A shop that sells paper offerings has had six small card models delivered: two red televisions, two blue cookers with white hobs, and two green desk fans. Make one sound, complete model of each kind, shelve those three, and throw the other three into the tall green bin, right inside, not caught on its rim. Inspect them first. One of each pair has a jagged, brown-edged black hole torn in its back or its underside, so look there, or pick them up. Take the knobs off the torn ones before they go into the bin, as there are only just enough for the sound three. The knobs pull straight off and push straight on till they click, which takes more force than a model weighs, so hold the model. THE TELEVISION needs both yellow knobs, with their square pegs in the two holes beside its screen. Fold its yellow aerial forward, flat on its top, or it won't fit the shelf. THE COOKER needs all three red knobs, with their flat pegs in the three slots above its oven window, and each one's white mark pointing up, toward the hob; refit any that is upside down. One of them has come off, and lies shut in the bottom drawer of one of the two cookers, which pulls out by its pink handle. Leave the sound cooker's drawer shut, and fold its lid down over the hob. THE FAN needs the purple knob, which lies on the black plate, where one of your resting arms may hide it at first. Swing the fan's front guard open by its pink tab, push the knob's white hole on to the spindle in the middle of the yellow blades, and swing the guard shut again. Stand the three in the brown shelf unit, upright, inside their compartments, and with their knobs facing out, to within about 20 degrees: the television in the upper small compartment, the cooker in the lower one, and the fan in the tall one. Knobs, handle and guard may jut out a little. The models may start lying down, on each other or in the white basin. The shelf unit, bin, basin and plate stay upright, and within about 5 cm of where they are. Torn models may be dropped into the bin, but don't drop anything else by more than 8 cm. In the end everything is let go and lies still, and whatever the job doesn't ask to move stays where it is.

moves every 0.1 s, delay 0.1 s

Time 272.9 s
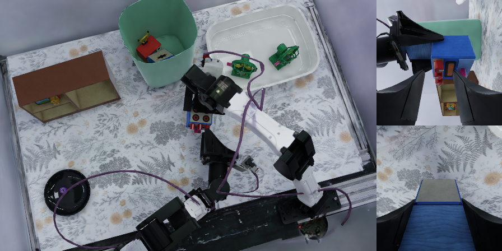C576 R518812341487595528599516493072 L521810319508500600483598501046

L503498511
L503498510
L503499508
L502501506
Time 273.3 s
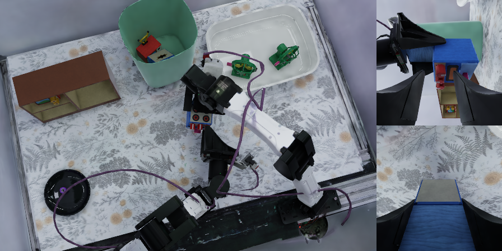C576 R518812341487595528599516493072 L521809321509500600484599502046

L502501506
L501501505
L501501505
L501502505500499499460
L501504503500500499460
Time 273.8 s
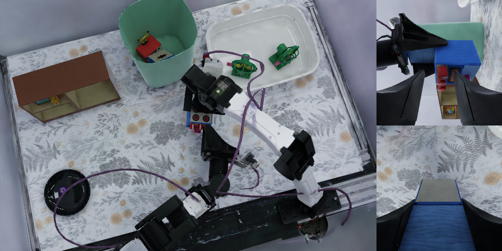C576 R518812341487595528599516493072 L521808322509499600485599502041

L501506501499500500466
L501500500501500500487
L501500500501500500488
L501500500501500500488
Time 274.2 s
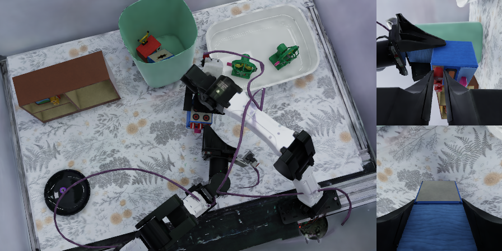C576 R518812342487595528599516493072 L521809322508500600485599501014

hold
hold
hold
hold
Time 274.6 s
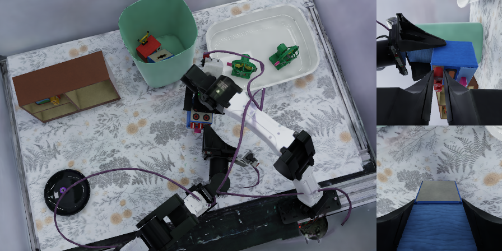C576 R519812342487595529599515493072 L521809323508499600485599502014

R499499505501501501490 L500500499
R499498512504501502490 L500500498
R499497517506502502490 L501500497
R498495522508502502490 L501500496
R498494527511503503490 L501500494
R498492532513504503490 L501500492
R499492532513504503490 L500500492
